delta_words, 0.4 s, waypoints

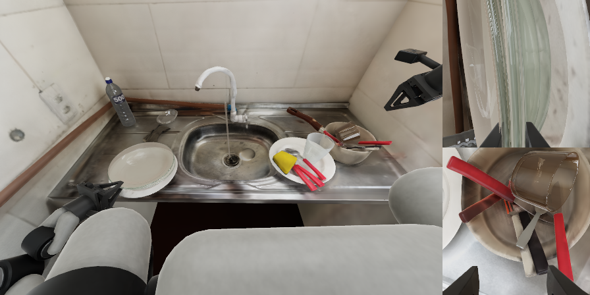R 492 265 422, -15 91 38, 92 0 38, 37. L -318 454 280, 36 38 85, -13 92 -36, 11. Base. Camera 523, 0 72 70, 100 1 0

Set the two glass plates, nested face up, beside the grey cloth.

R right 0 open 1 L left 2 up 55 away 1 tipaway 4 tipright 1 close 11 B500500500
